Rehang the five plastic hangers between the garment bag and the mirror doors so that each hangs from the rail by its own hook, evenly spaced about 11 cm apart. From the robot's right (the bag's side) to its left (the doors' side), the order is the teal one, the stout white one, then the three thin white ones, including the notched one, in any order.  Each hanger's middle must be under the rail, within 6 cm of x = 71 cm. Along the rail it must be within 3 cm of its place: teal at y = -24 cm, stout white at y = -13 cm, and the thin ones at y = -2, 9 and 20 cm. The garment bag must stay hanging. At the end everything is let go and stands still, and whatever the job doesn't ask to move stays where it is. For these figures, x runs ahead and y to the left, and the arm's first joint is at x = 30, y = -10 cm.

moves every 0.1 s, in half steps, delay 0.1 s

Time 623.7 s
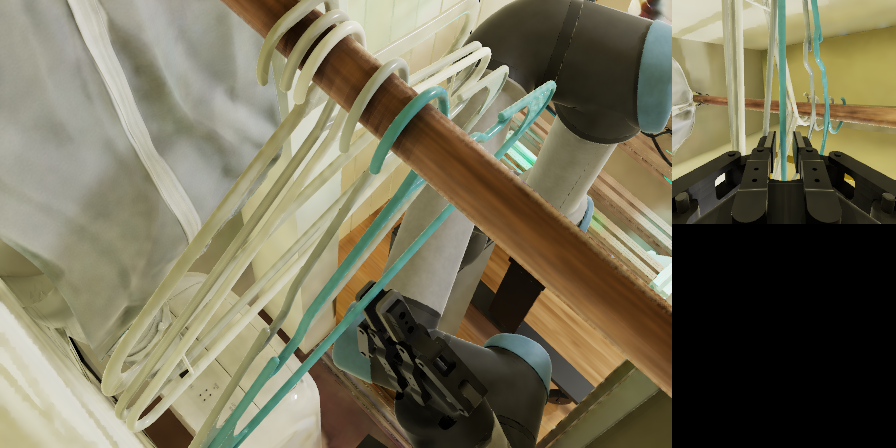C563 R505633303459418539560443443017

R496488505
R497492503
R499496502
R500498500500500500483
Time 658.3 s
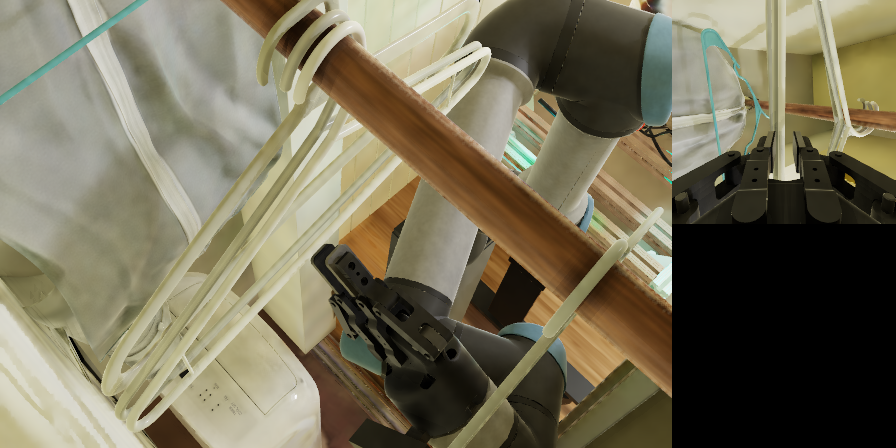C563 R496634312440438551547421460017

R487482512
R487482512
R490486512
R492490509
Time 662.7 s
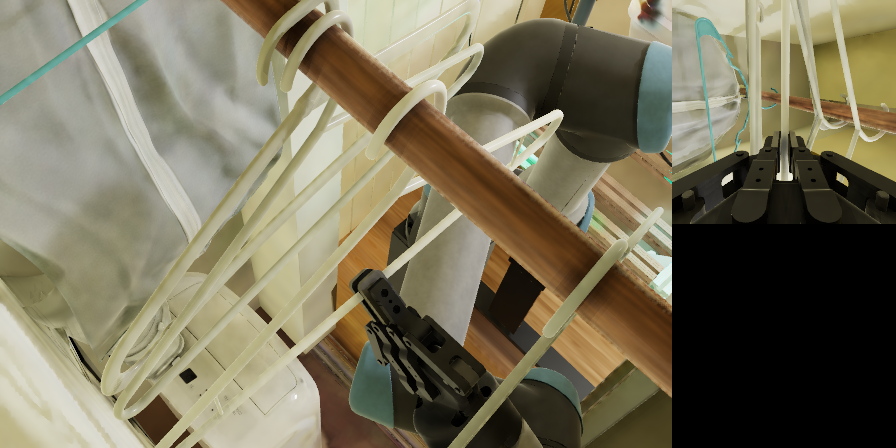C563 R503631305444439557543420457007

R499502502502500501510
R499502502506500505510
R499502502511500509510
R500502503519500518500
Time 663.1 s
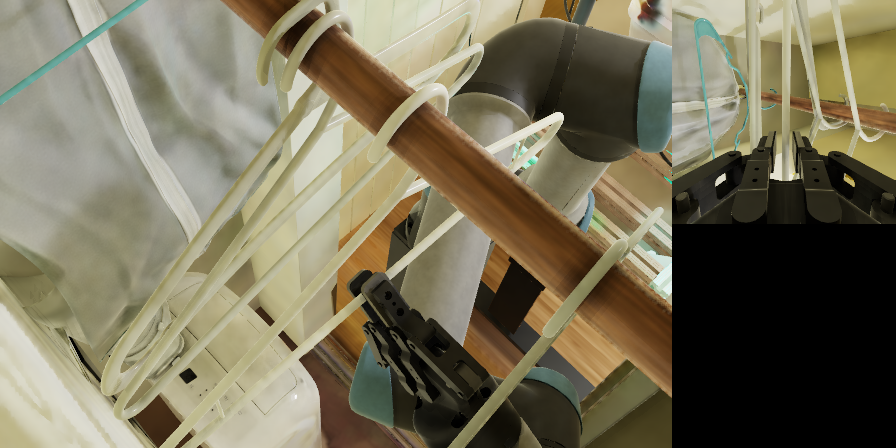C563 R503632305445438556543421456017

R500502503528502526500
R500504503534502534500
R499504502537502537500
R504514495529500530500
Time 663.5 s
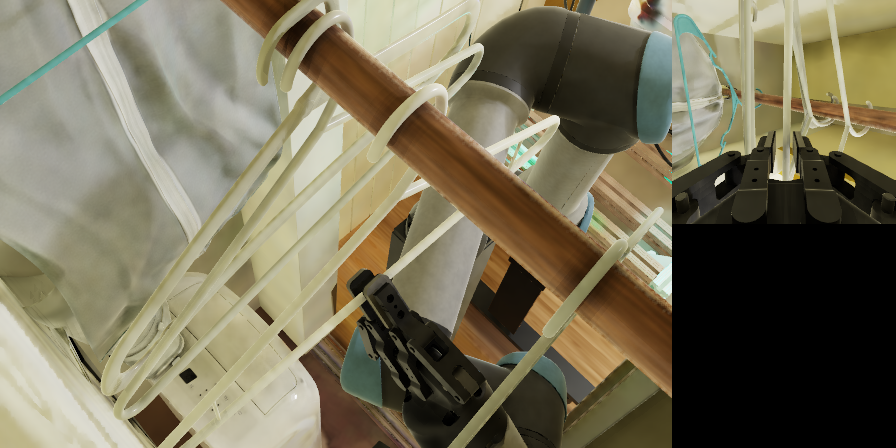C563 R503632305452428550551431449017

R508522491520500520500
R511532491512500510500
R509538492506500505500
R505542497
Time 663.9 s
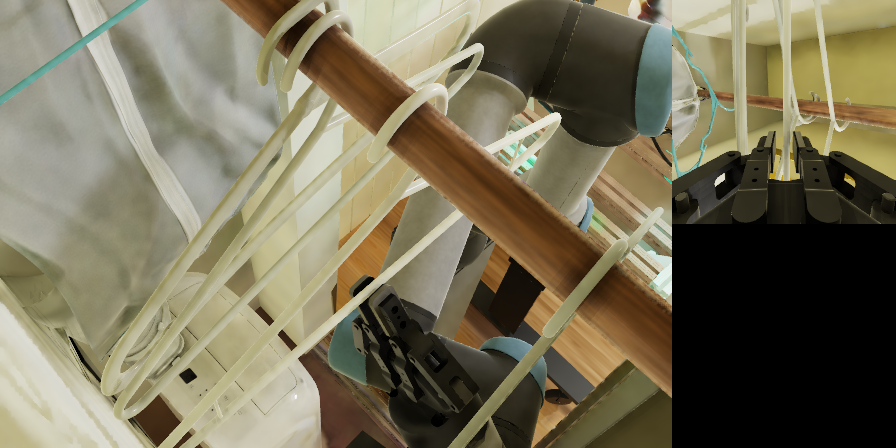C563 R504634304459419542557442442017

R501546498
R495544503505498504500
R488542511508496509500
R480536517512494513500
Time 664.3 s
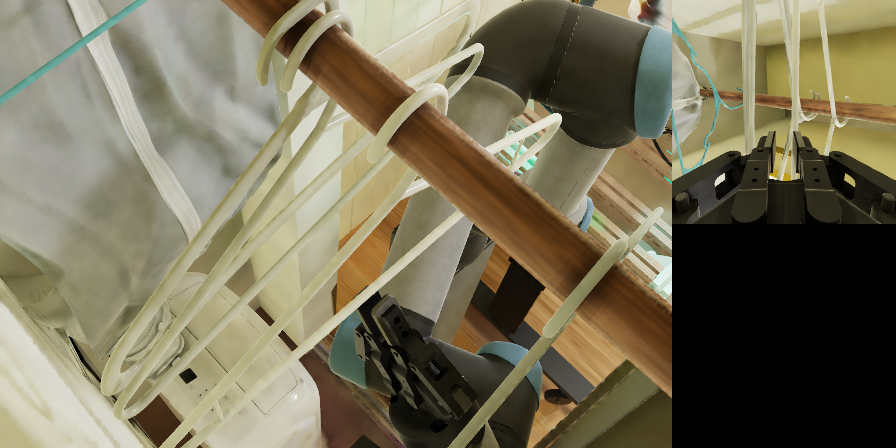C563 R504639304460418541558443442017

R475528523514492514500
R479518522512494513500
R479514522512494510500
R479510522512494510500
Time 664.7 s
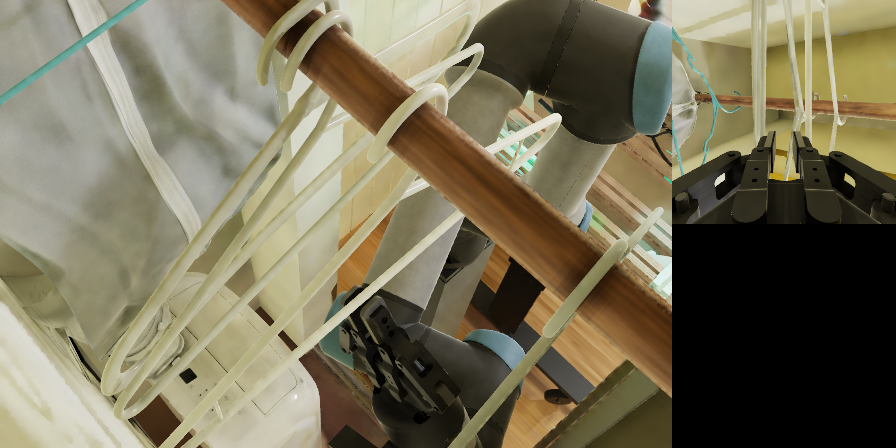C563 R502643306464414535563449441017

R479510522512494510500
R479504522508496509500
R479500522506496508500
R480496520505498507500
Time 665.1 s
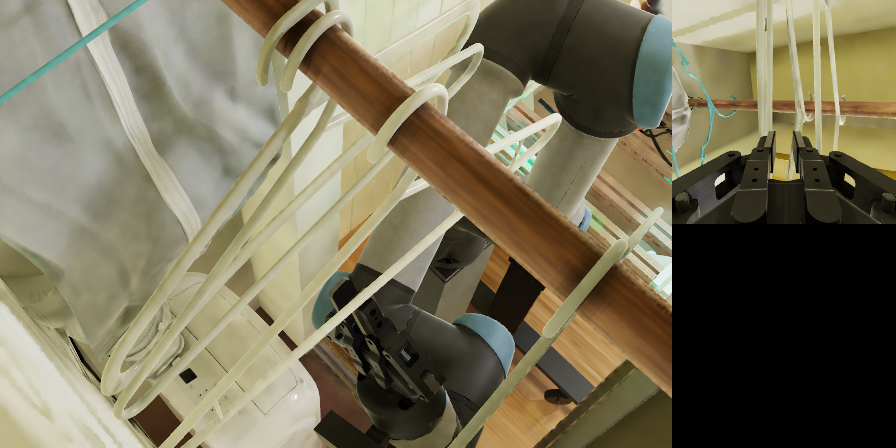C563 R500644308467411530566455440017

R482494519
R480488520
R479482522
R476476525
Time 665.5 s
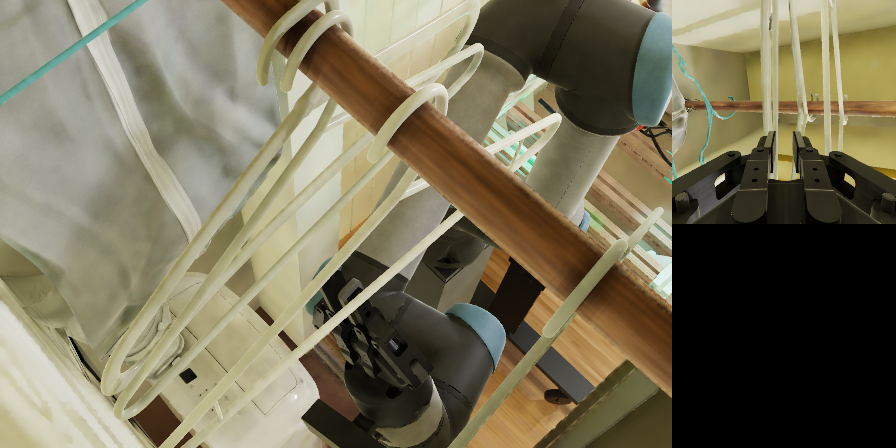C563 R497643310468410528568457440017

R475472526
R481476523
R486480517
R492488512
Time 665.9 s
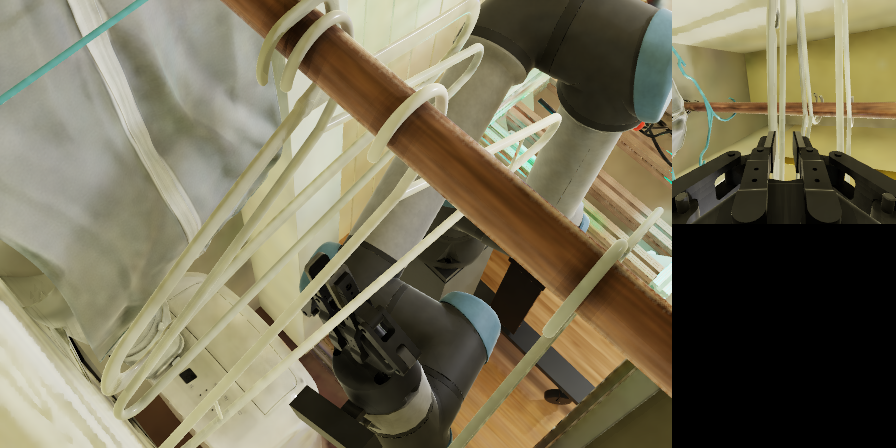C563 R495641313468409528568458440017

R496492507
R498494506
R499494504
R499496504
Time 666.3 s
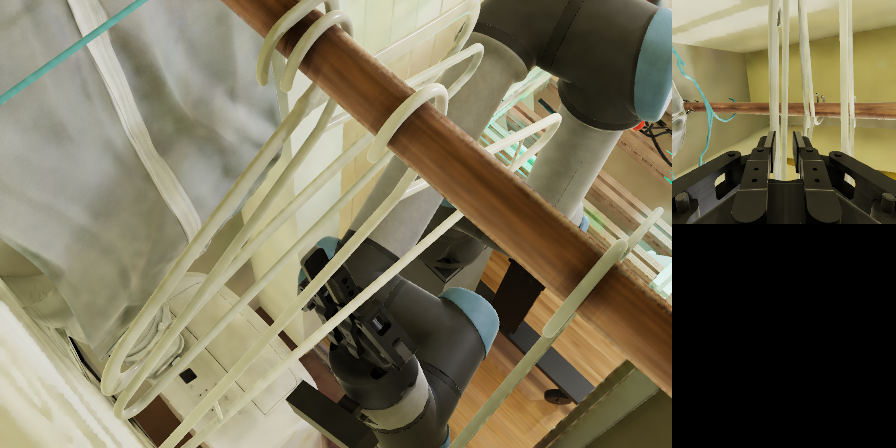C563 R494640313468409528568458440017

R499496504
R499498502
hold
hold
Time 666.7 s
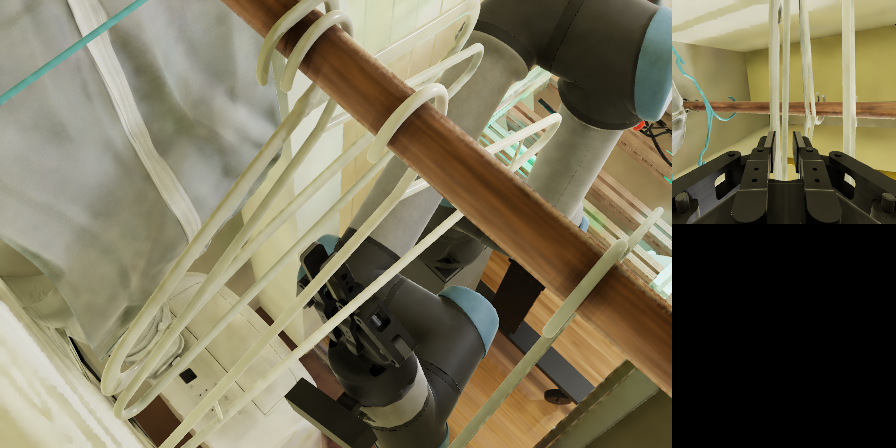C563 R494639314469409528568458440017

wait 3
R497492503
R495482506
R492476506
R492470509
R492472509
R492474509
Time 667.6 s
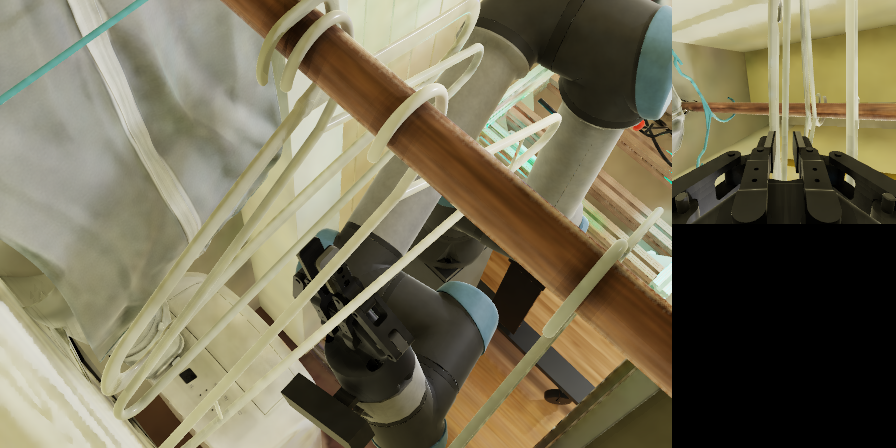C563 R493637314469409528568458440017

R494476508
R494478508
R494480508
R494480508
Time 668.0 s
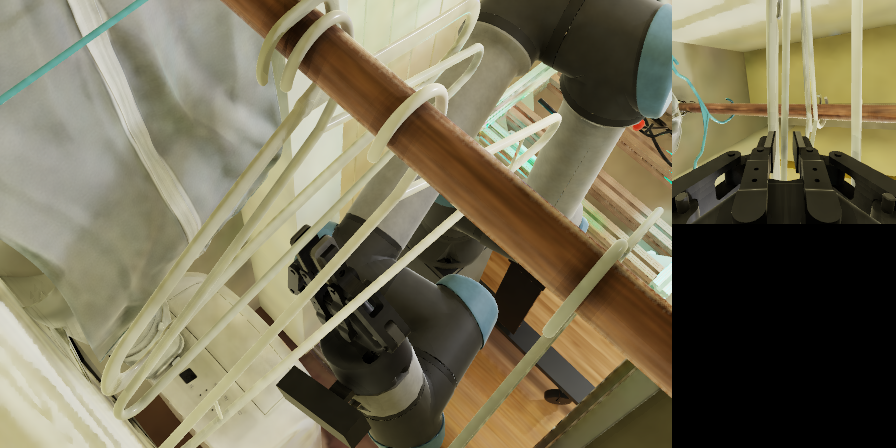C563 R492634315468409528568458440017

R495484506
R499488504
R500492503
R500496503
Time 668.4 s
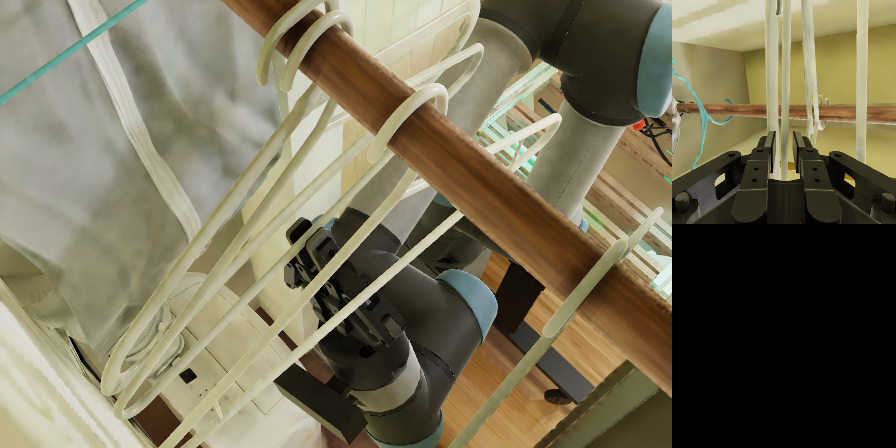C563 R492632316468409528568458440017

R500496503500498500483
R500498503500498500483
R500498503500498500483
hold
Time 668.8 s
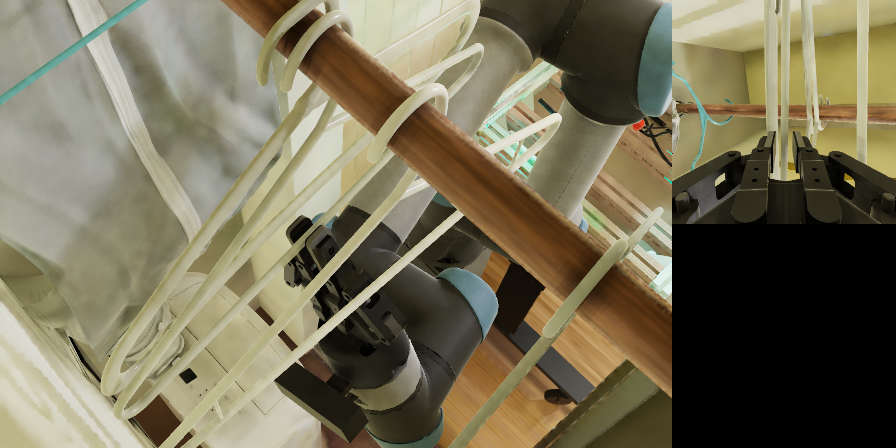C563 R492632316468409528568458440012

R500500500500500500493
R500502500500500500493
R501502498500500500493
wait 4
R500502497
hold
R500500497
R503498497500500497493
R504496498495500493493
R504494498492500491493
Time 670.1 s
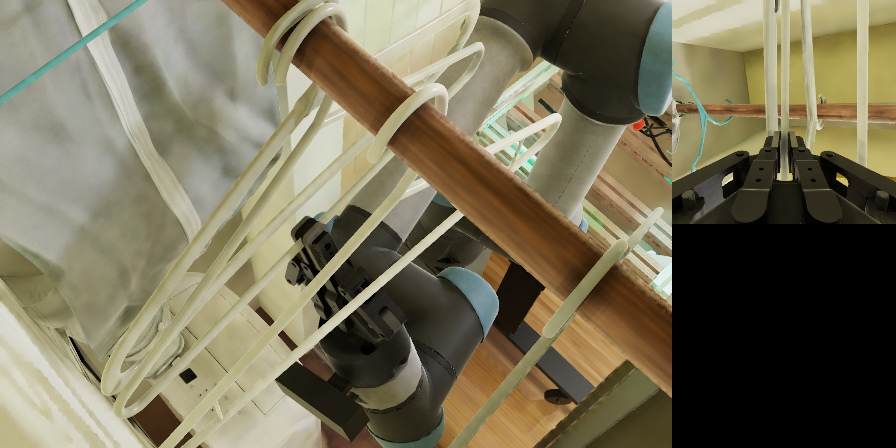C563 R492632316468410528568457440007

R503492500488500487493
R504492501486500486493
R502492501489500488493
R502494501492500491493
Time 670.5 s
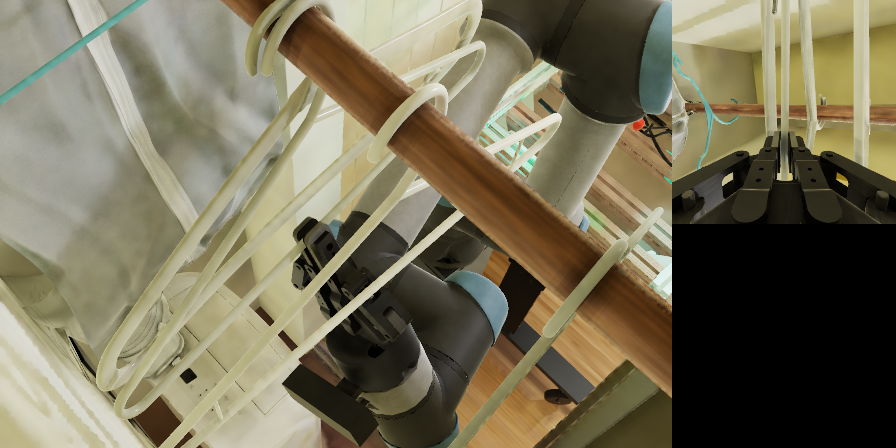C563 R492631316464412532566452442007

R502494501495500496493
R502496501
R502496501
hold
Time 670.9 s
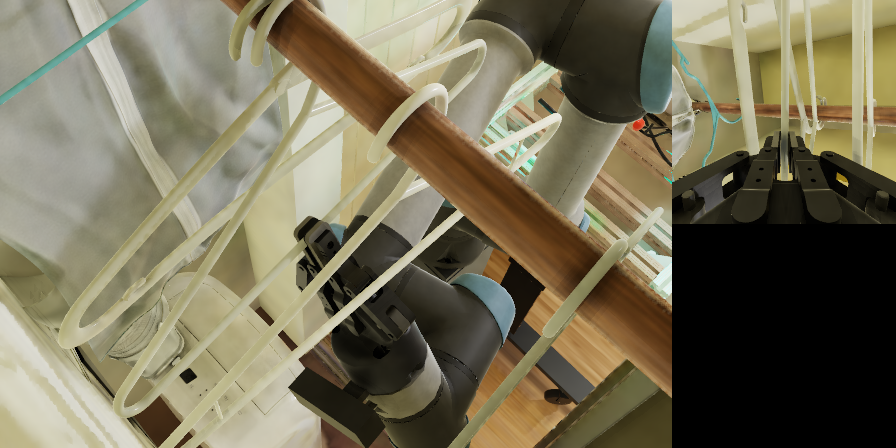C563 R492631316461414534564449443007

hold
hold
hold
hold
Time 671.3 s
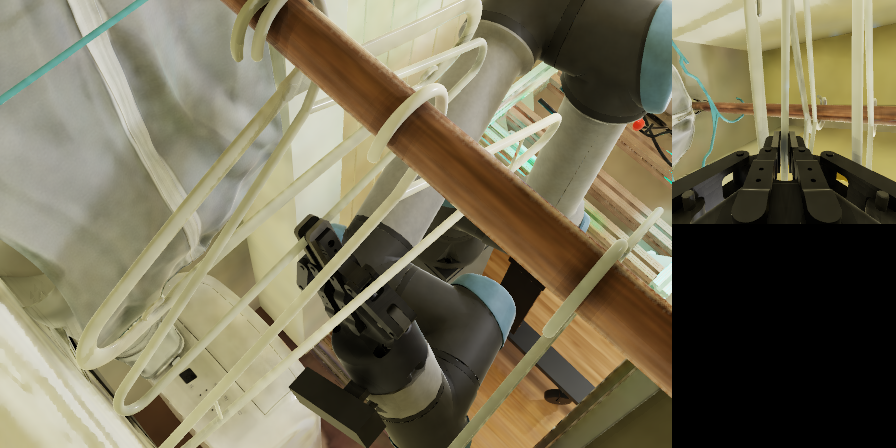C563 R493630316461414534564448443007

hold
hold
hold
hold
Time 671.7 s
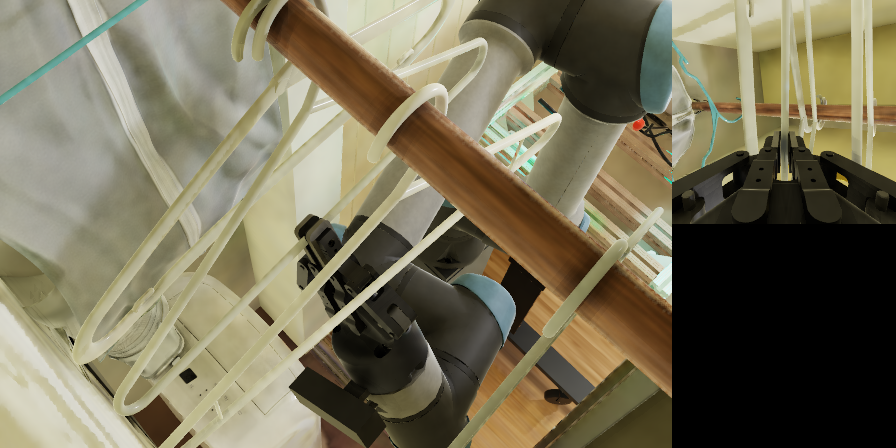C563 R493630316462414534564448443007

hold
hold
hold
hold
